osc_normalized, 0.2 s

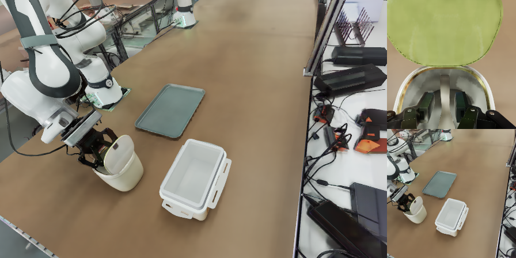R 415 -363 112, 58 0 -82, 0 -100 0, 30. Camera 843 -535 645, -34 56 -76, 91 41 -11

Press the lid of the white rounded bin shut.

[-0.009, -0.003, 0.053, -0.007, 0.022, 0.002, 0.06]
